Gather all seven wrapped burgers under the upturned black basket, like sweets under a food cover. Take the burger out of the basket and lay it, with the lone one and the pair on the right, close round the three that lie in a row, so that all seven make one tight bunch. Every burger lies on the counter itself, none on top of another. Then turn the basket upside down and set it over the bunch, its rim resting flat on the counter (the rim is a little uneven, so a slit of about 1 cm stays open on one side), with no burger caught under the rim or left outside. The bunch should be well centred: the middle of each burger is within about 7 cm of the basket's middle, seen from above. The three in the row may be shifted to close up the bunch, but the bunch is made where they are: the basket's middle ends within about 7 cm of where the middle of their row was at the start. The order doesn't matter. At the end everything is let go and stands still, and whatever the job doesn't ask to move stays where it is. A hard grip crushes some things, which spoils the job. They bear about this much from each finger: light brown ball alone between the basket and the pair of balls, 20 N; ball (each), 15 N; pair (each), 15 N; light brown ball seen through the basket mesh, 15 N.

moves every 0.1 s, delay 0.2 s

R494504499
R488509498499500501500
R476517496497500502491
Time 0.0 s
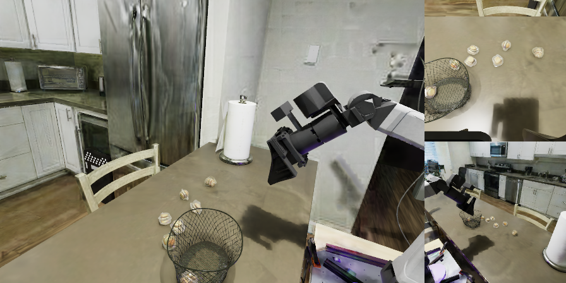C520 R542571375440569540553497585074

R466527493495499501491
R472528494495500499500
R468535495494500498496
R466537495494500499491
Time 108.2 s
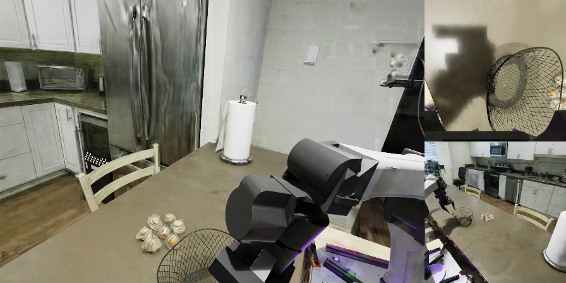C520 R525592322464592516429461559046

R498502499
R498501499
R498501500
R498501499
R498501499
R498501499
R497511501501499497500
R496520502502499494500
R496528502503499491493
R496532503503500490493
R497530504503500490500
R499523504502500492500
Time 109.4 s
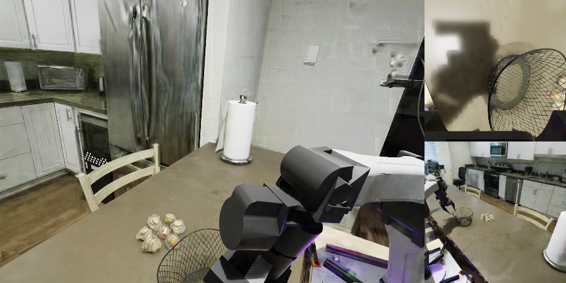C520 R524597322468593518426464557034

R501520504502500493500
R502517505502500494500
R502518505502501493500
R502517505502501494500
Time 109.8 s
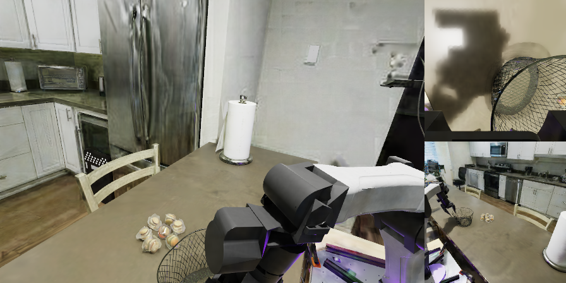C520 R523601322472594519424466556040

R502517506502501494500
R502515506501501494500
R502514506501501494500
R502515506501501494500
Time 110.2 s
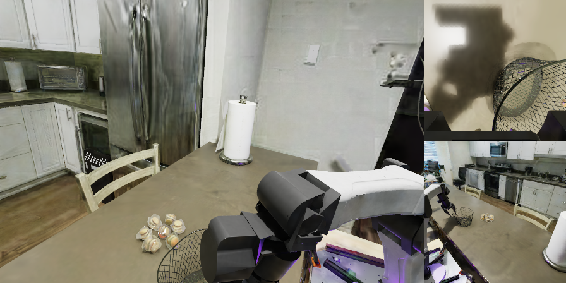C520 R523603322475595520423468555040

R502512506501501495500
R503509506501501496500
R503508506501501496477
R503508506501501496477
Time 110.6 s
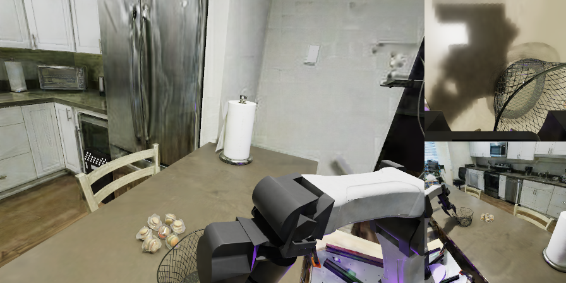C520 R523605322476595520422469555040

R503509506501501496482
R503508505500501497500
R503507504500501497486
R502506501500500498495
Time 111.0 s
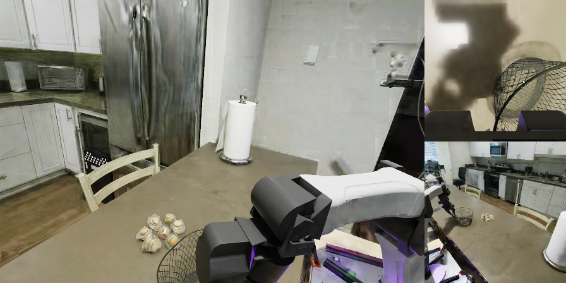C520 R523605323477595521422470555009

R501504500
R501504500
R501504500
R501504500
R501504500
R501504500
R501504500
R501504500
R501504500
R501503500
R501504500
R501504500
R501504500
R501499500498503501497
R501494500497506503497
R500485500494511507497
R499477501492516511497
R498467502489521515497
